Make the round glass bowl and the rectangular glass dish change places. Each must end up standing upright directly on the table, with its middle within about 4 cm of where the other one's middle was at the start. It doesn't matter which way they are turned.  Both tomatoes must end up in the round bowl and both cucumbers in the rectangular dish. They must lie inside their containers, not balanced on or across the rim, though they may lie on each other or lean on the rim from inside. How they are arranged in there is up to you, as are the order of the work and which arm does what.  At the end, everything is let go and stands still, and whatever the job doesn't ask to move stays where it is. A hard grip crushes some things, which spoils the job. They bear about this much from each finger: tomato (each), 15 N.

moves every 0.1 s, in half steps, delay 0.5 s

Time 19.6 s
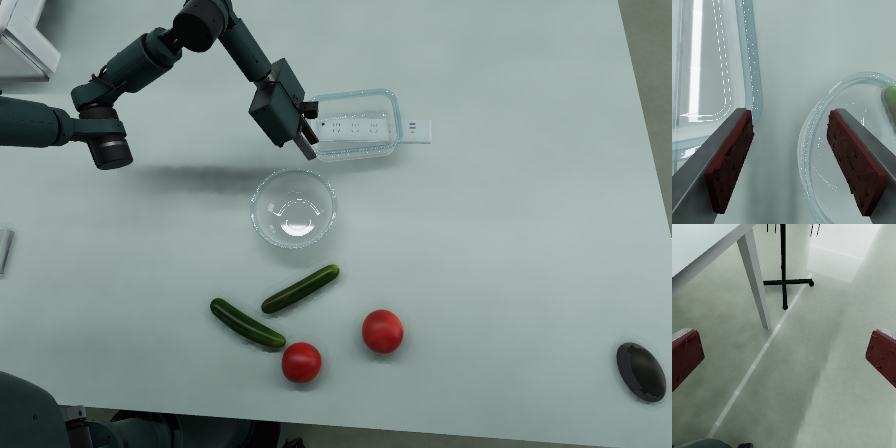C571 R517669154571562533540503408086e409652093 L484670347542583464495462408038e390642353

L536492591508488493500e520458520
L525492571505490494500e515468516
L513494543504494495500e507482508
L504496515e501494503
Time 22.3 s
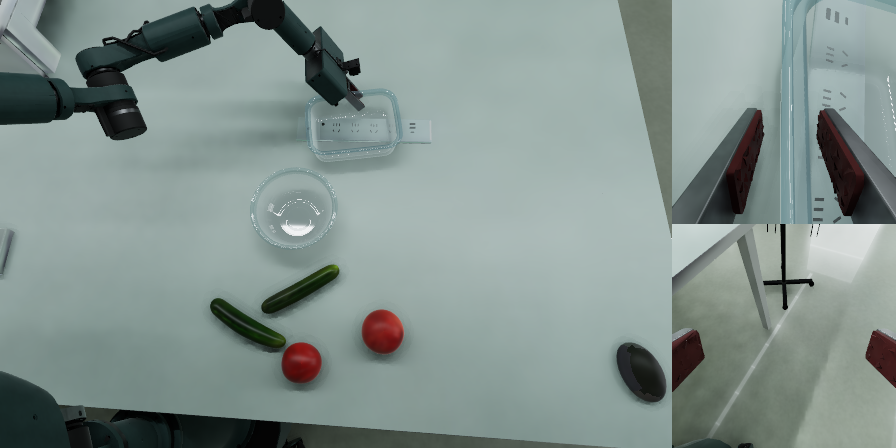C571 R517669154571562533540503408086e409652093 L506685382558579481506472404020e400630359

L500490500
L498480499
L500476500
L502476501
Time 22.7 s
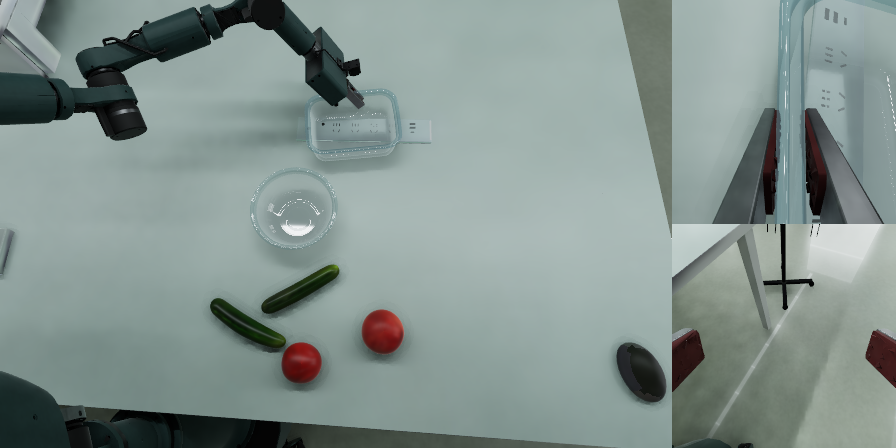C571 R517669154571562533540503408086e409652093 L506685382559579480505472404009e400630359

L502476501
L503476499
L503474499
L500474500
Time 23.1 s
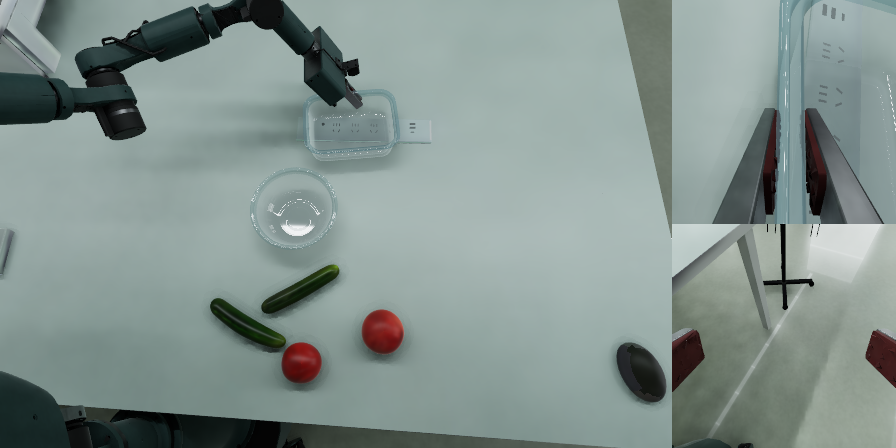C571 R517669154571562533540503408086e409652093 L505684381557579480505472404009e400630360

L500486500
L502496501
hold
hold
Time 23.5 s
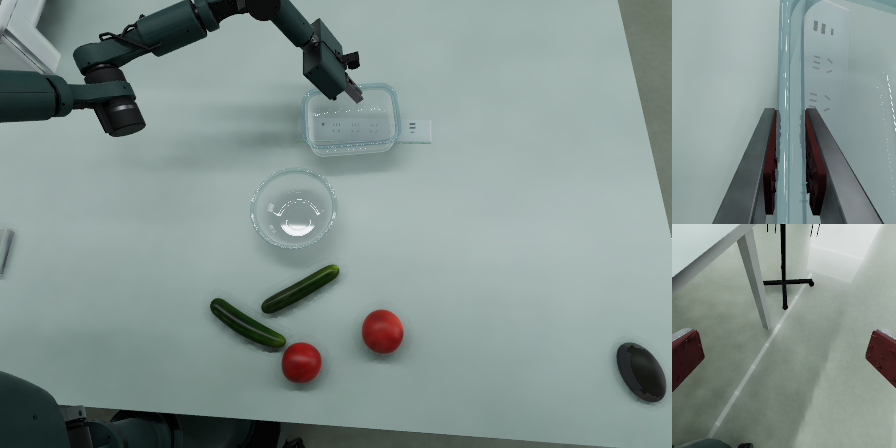C571 R517669154571562533540503408086e409652093 L505679381557579480505472404009e400629361

hold
L520504476497500501491e517498492
L570518409494500504491e552496467
L620522330494504504491e591488436
